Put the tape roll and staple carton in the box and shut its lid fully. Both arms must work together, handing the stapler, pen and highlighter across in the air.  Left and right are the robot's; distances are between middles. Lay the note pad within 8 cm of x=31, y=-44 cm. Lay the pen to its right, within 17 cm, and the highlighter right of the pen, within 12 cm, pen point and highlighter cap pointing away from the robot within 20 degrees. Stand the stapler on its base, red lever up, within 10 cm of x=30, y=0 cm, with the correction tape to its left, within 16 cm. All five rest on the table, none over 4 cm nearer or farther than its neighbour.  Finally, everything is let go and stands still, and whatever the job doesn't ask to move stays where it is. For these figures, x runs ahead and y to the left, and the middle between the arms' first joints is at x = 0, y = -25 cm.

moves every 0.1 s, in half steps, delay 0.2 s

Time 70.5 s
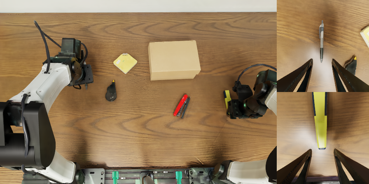C571 R598691294500600501600500502051 L444685329495596528599500517047

R508458521510500497500
R505462514508500497500
R503464508504500500500
R503462506504500500500
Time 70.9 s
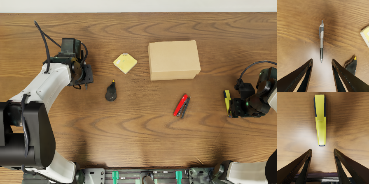C571 R598687294500600501600500502051 L444685329495596528599500517047

R503462508504500500500
R503466508
R505468514508500497500
R508472515508500497500
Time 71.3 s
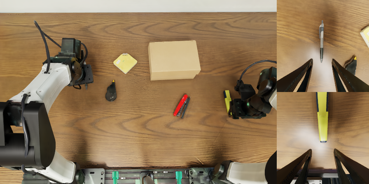C571 R597686292498600497600502502051 L444685329495596528599500517047

R508472517508500497500
R508474517508500497500
R508474515508500497500
R505480512508500497500
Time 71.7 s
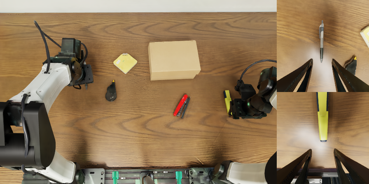C571 R597685292498600497600502502051 L444685329495596528599500517047

R503486508
R500494504
hold
hold
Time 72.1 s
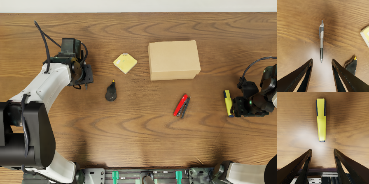C571 R598682294500600501600500502051 L444685329495596528599500517047

hold
L497524492
L493548487500502500500
L494558484
L495554488
L496534498
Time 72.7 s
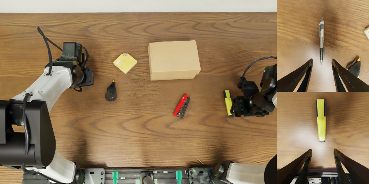C571 R598682294500600501600500502051 L444689328495596529599500517047

L496522502
L497512506
L497510506
L495506507502502500485
